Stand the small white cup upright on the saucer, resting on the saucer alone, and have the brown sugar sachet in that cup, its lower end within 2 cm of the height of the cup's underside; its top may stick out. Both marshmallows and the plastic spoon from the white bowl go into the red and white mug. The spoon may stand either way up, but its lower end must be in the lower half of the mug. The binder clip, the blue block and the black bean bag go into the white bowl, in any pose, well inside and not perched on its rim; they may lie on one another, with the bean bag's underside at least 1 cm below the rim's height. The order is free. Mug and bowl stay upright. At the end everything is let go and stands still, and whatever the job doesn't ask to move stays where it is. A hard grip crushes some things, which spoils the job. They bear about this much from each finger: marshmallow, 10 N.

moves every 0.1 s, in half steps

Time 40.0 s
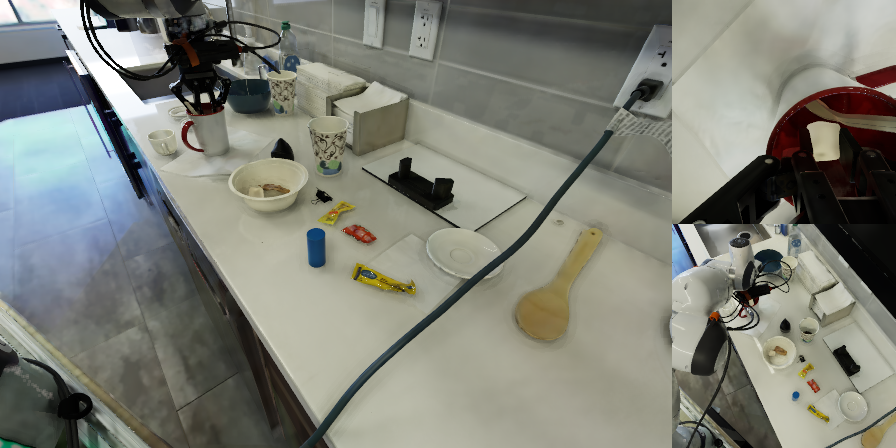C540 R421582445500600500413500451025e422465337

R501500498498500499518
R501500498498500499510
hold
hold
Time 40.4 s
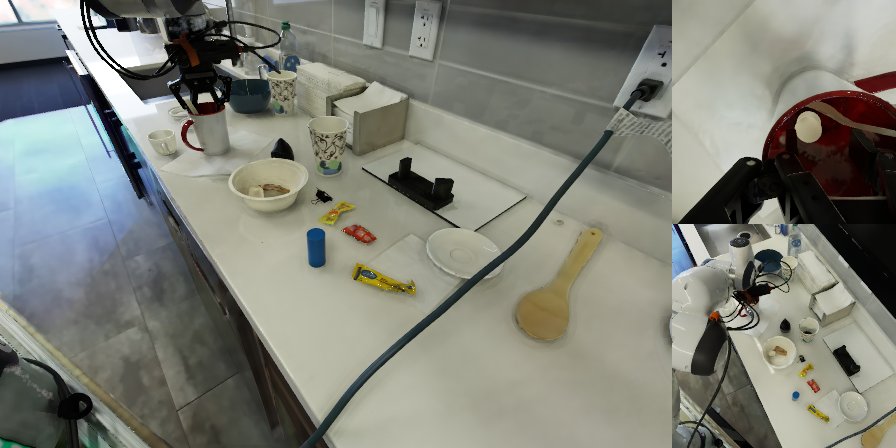C540 R422582444500600500413500451039e422465337

hold
hold
hold
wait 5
R500468500
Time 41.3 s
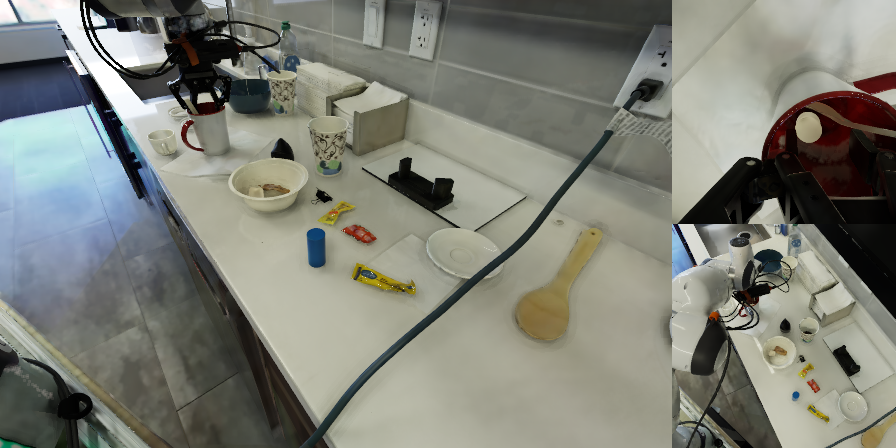C540 R422582444500600499413500451039e422465336

R500436500
R501392496
R501358492502496501500
R503340478501490503500
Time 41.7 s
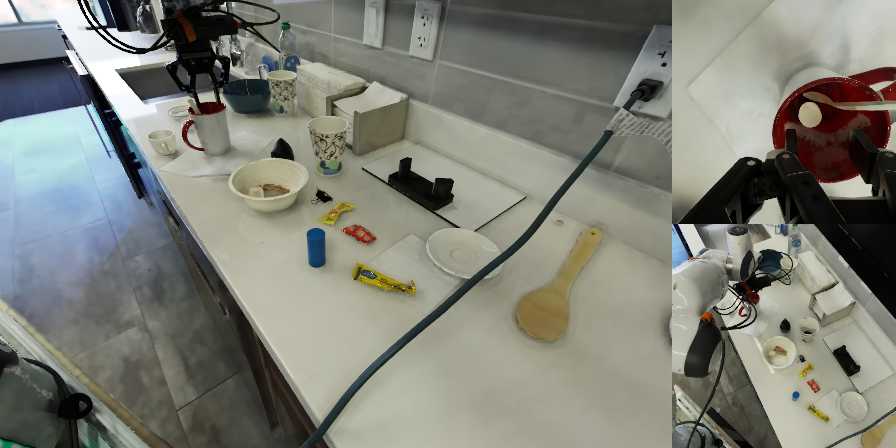C540 R423569445502600499414501450039e420462333

R506336464501486504500
R522364438501474504500
R537394418500464506500
R544438403500456506500
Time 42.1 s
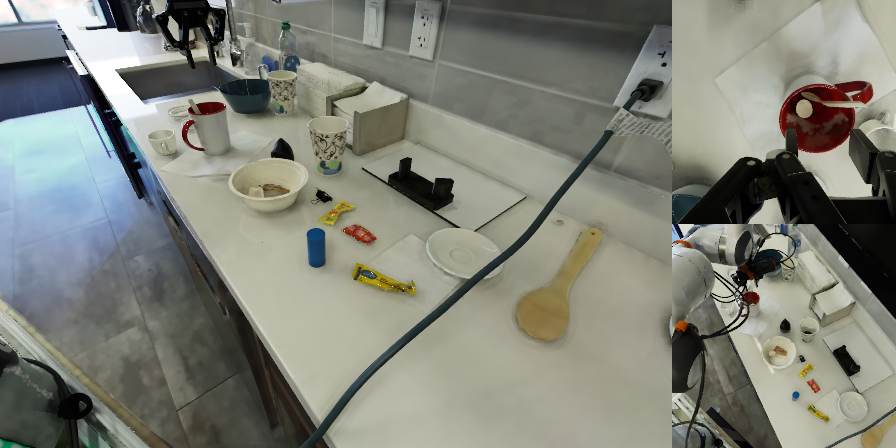C540 R428548440502600499421501438039e417455324

R548472394501454504500
R532494407501464504500
R528502408501464503500
R528504408503462503500
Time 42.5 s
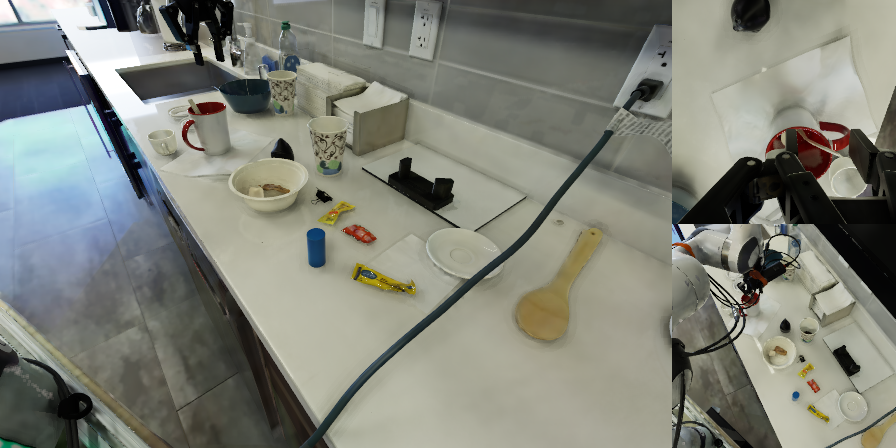C540 R435545430501600498434499425039e416451316

R523504423503468503500
R530504419506466502500
R535504417506462502500
R530506426508468503500
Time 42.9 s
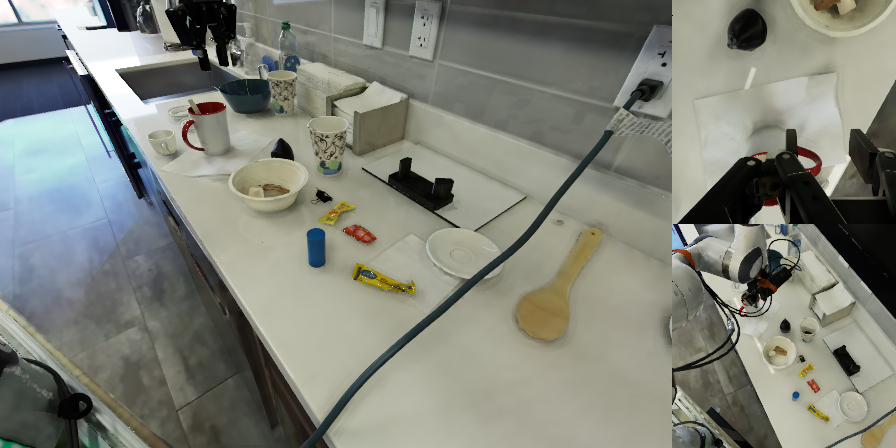C540 R442545418500600497452497412039e413448308

R534504421508466503500
R538504416508464501500
R531504428506468500500
R533510423506468500500
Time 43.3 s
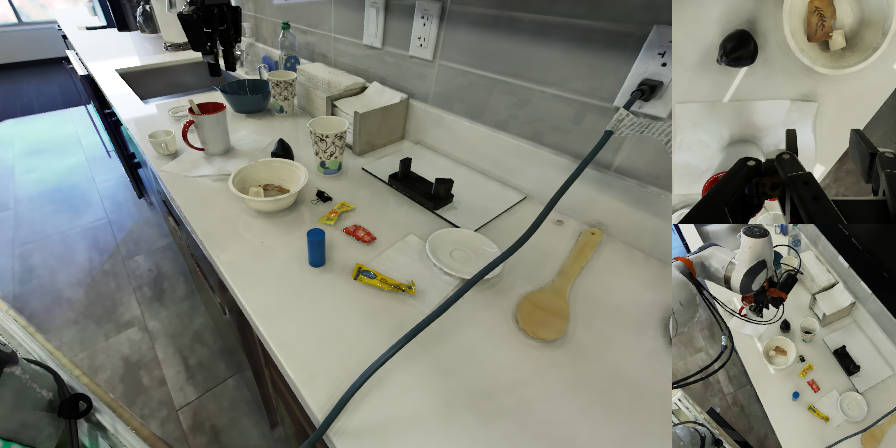C540 R448545409500600497468497405039e410446302

R537516420508464501500
R529518430508470503500
R528538431508472501500
R526556437508474501500
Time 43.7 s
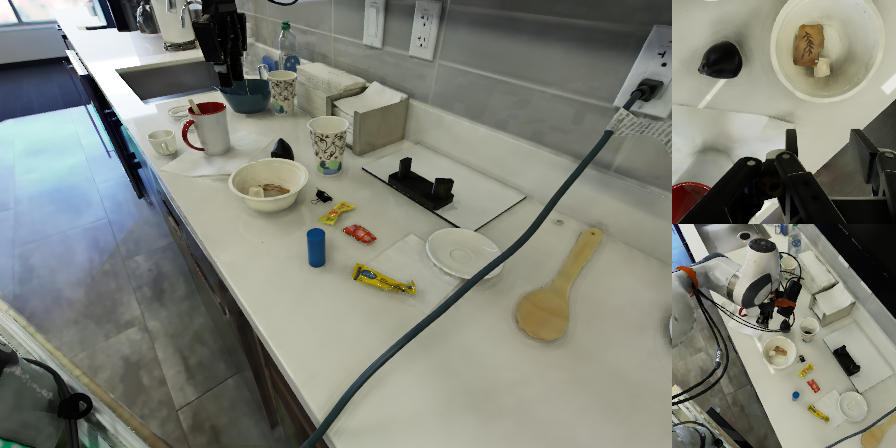C540 R454548400500600497485497401039e408445298

R523570440508474501500
R518586449506480502500
R512594460506484500500
R506594470506490500500
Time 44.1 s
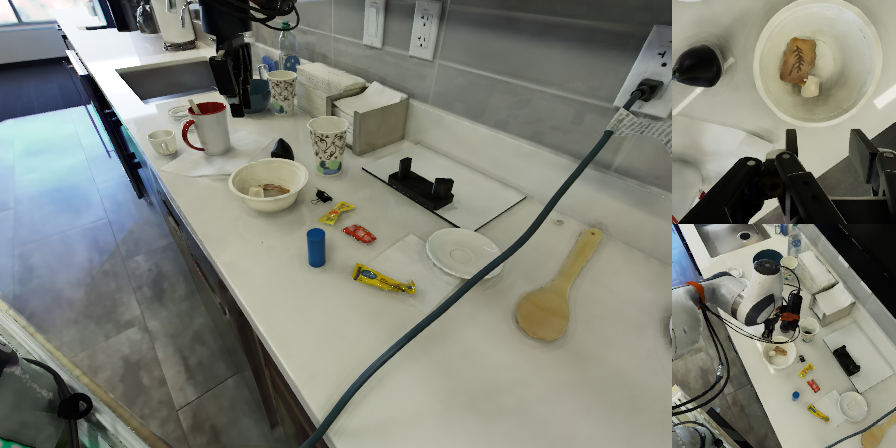C540 R457559393500600497496497400039e408445297

R503578480506494500500
R505570485506496500500
R507562487504496499500
R508556488
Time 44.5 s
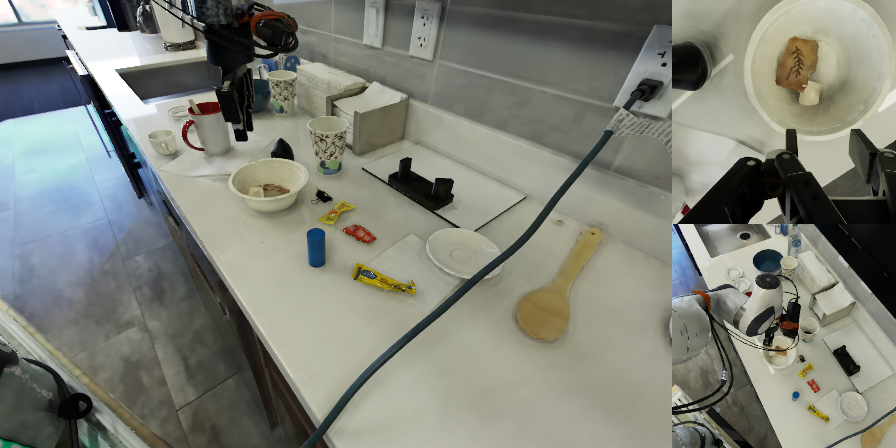C540 R457568392499600498499498400039e410445299

R508552488
R510544489505498498500
R510538489
R510534489
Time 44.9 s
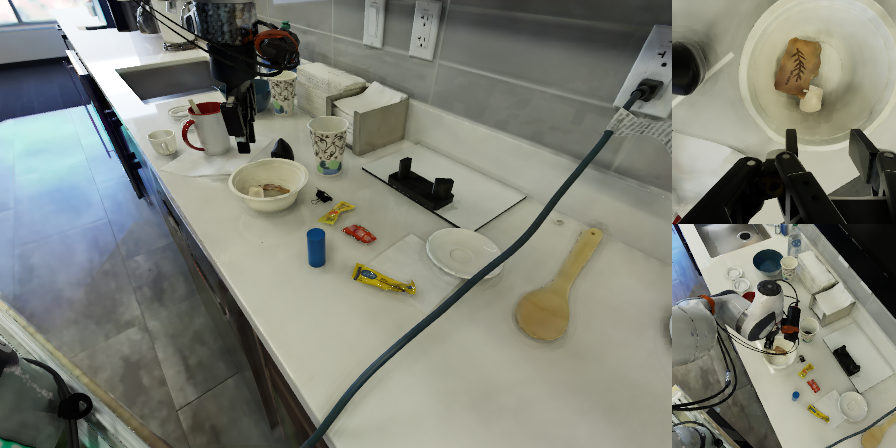C540 R458573391499600499500499400039e412446301

R508532488503498497500
R508530488
R508530488
R508526490
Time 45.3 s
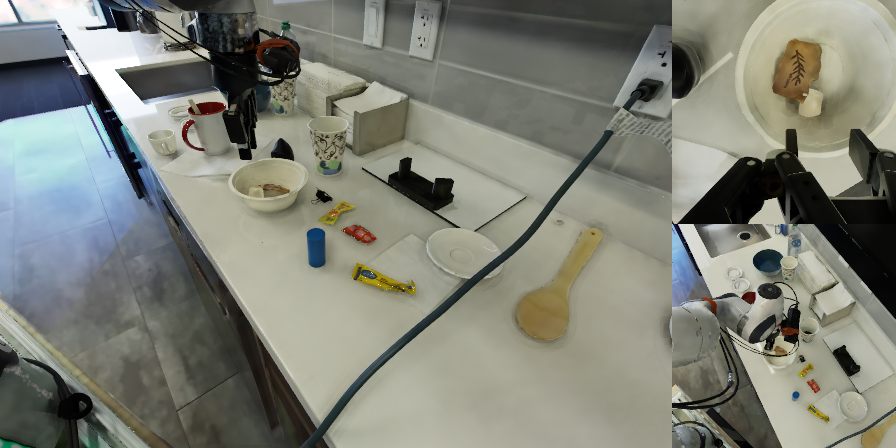C540 R458576391499600499501499400039e413446302

R508520490
R507516492
R507512492
R507510492
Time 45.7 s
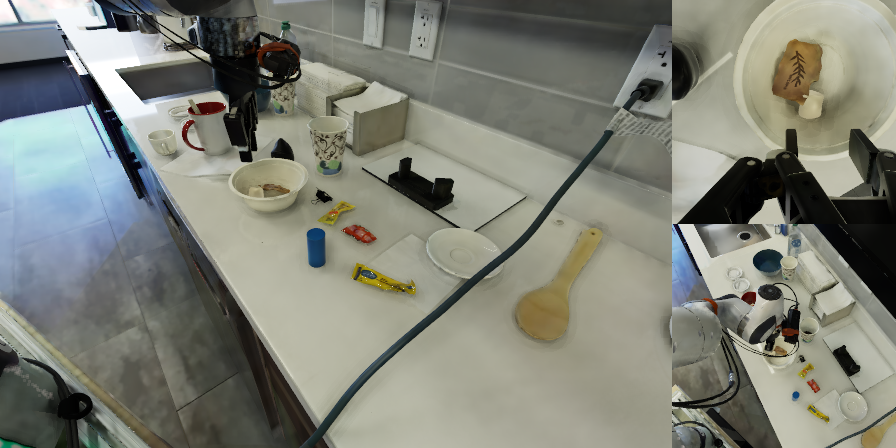C540 R458577391499600499501499400039e414446303

R507510492
R505510491
R503506492
R499502496
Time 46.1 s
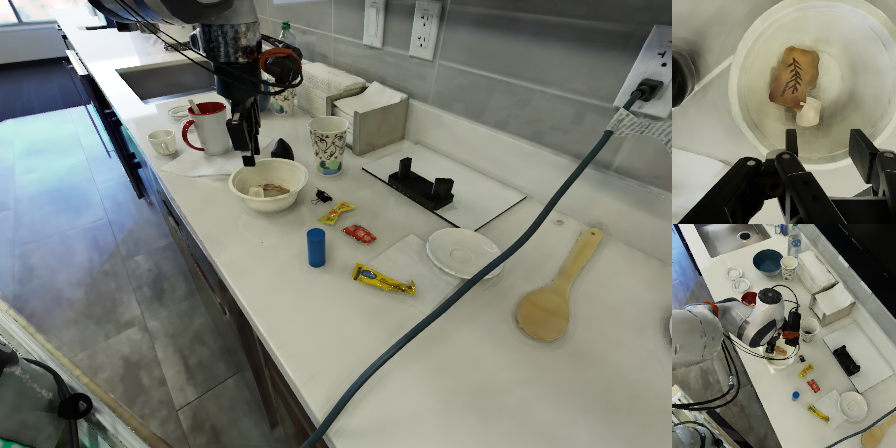C540 R459578389500600500501500400039e414446303

hold
R496496501
R497496501
R498496499
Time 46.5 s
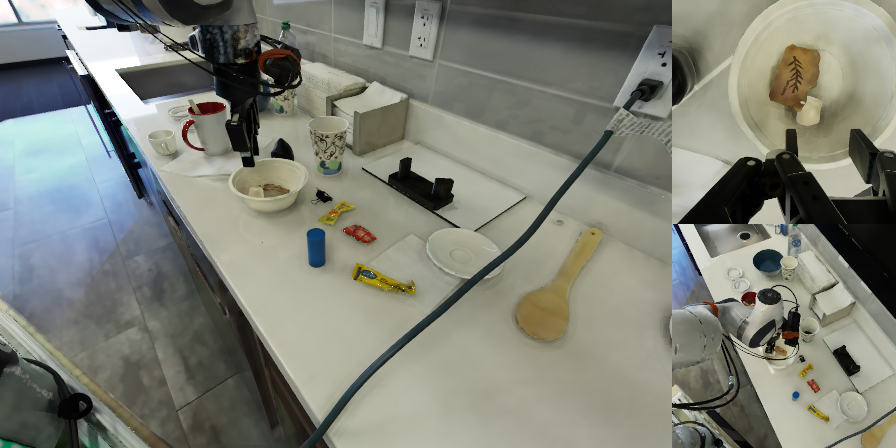C540 R459579390500600500501500400039e414446303

R500496500
R500496500
R500496500
hold
hold
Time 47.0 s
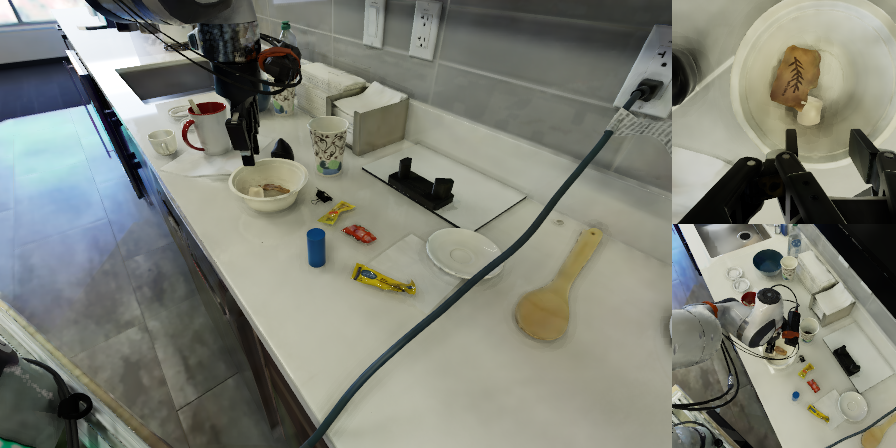C540 R459578390500600500501500400039e414446303

hold
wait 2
R494518498499516502491
R492536497499532502491
R492560499500530500494
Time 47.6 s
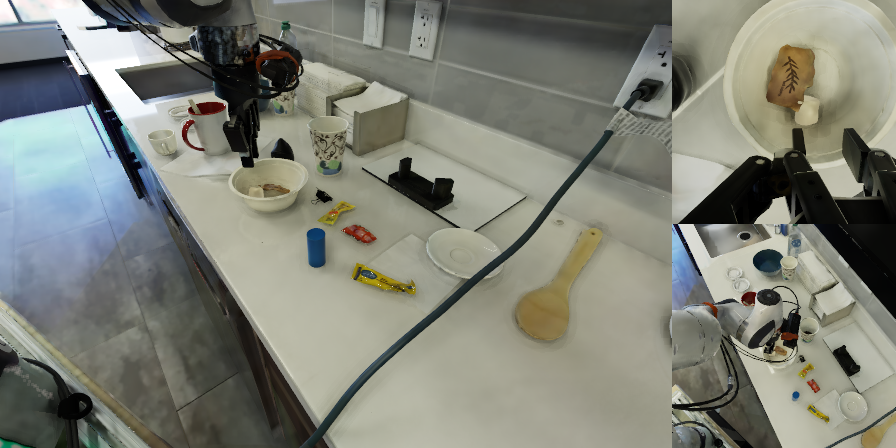C540 R458580389500600500493500400030e414446303

R494574504500522500500
R497578508500512500500
R499566510499508502500
R502558511
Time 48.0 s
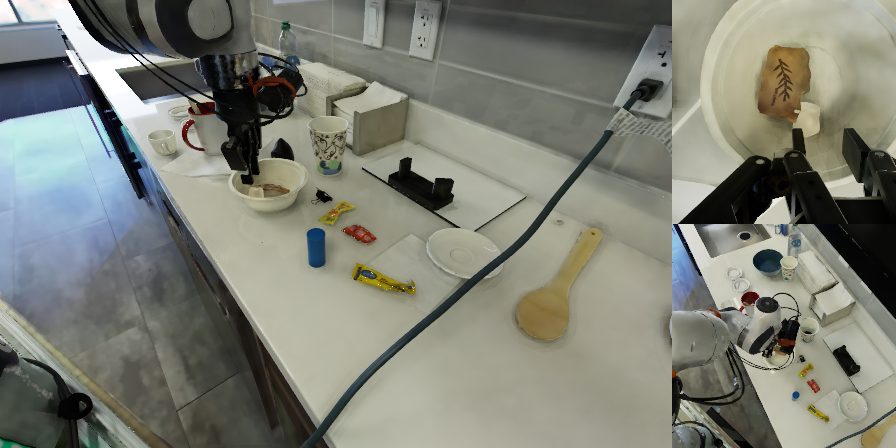C540 R457588388500600499487499401030e418448307

R504548512
R506544513
R507538511
R507536509
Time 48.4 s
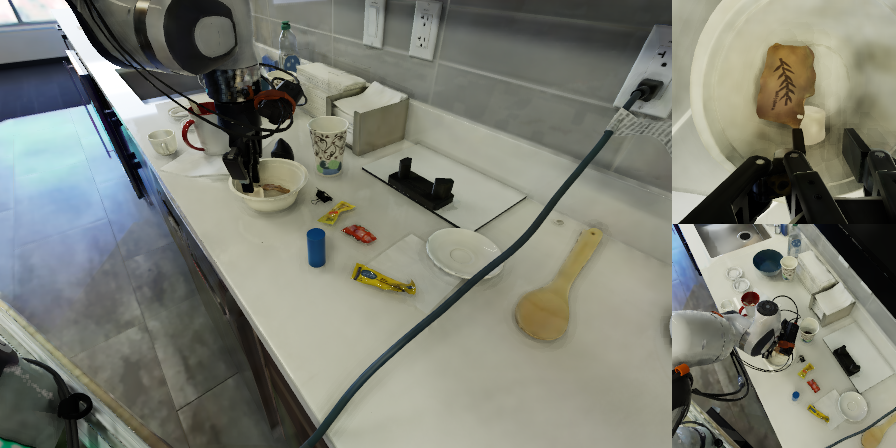C540 R457593388500600499487499401030e420449310

R509534510
R509534510
R510534508
R510528508
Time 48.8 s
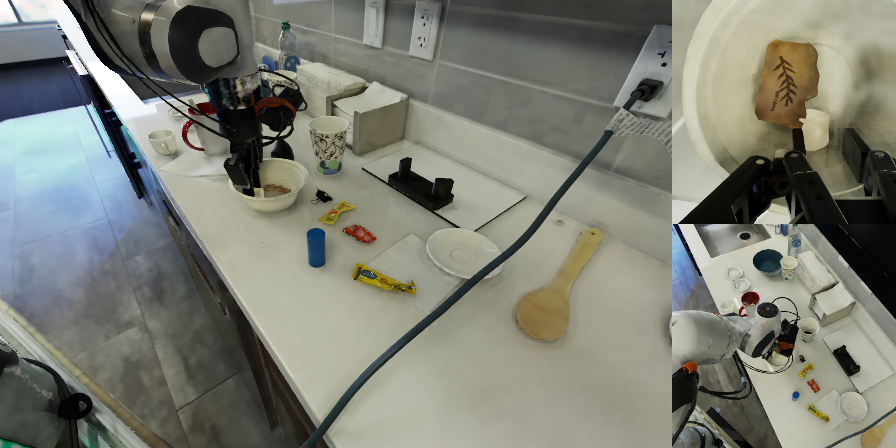C540 R457595388500600499487499401030e422450311

R510522508
R510518508
R510514508
R507512509
